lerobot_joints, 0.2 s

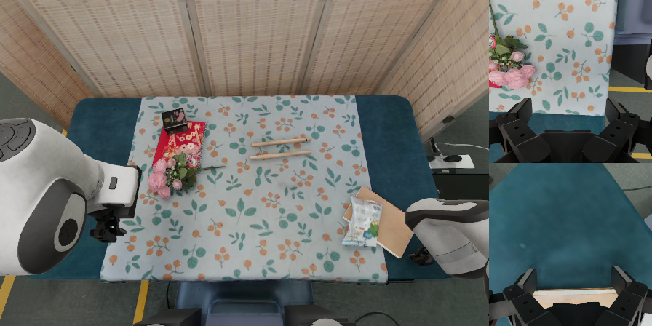R joints -31 17 -16 -150 18 166 21, 268 -580 16, 0 0 -100, -76 65 0, 84. L joints 0 -39 -1 -152 1 112 45, 334 248 311, -1 2 -100, -100 2 1, 85. Camera 194 -26 878, 41 0 -91, -3 -100 -1
{"right_j1.pos": -30.9, "right_j2.pos": 16.9, "right_j3.pos": -16.2, "right_j4.pos": -149.9, "right_j5.pos": 17.9, "right_j6.pos": 165.5, "right_j7.pos": 21.5, "right_grip.pos": 99, "left_j1.pos": 0.1, "left_j2.pos": -39.4, "left_j3.pos": -0.9, "left_j4.pos": -152.3, "left_j5.pos": 0.8, "left_j6.pos": 112.4, "left_j7.pos": 44.9, "left_grip.pos": 100}

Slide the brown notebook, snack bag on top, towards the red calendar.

{"right_j1.pos": -32.2, "right_j2.pos": 18.2, "right_j3.pos": -15.2, "right_j4.pos": -148.5, "right_j5.pos": 18.7, "right_j6.pos": 165.3, "right_j7.pos": 20.6, "right_grip.pos": 99, "left_j1.pos": 0.1, "left_j2.pos": -39.4, "left_j3.pos": -0.9, "left_j4.pos": -152.3, "left_j5.pos": 0.8, "left_j6.pos": 112.4, "left_j7.pos": 44.9, "left_grip.pos": 100}
